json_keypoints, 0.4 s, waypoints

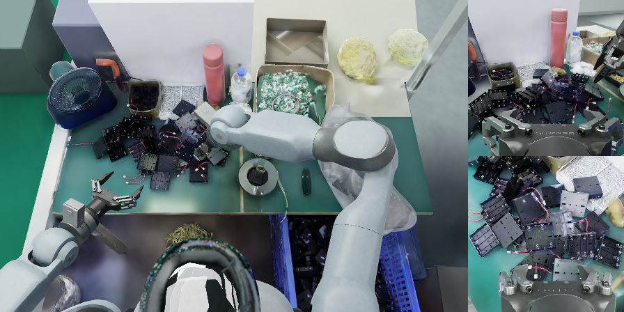R 559 62 116, 23 28 -93, 75 -66 -1, 78. L 431 280 173, 80 -38 -47, -43 -90 0, 102. Camera -2 -41 1236, 43 1 -90, 0 -100 -1
{"right": {"points": [530.9, 27.5, 227.5, 521.7, 93.8, 116.4, 595.8, 29.3, 115.2]}, "left": {"points": [335.6, 325.3, 229.2, 404.9, 224.4, 172.9, 457.6, 334.7, 172.9]}}

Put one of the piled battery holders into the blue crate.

{"right": {"points": [553.1, 80.9, 209.2, 536.5, 145.3, 97.7, 619.2, 91.1, 97.9]}, "left": {"points": [335.5, 325.3, 229.0, 404.7, 224.0, 172.8, 457.7, 335.2, 172.8]}}
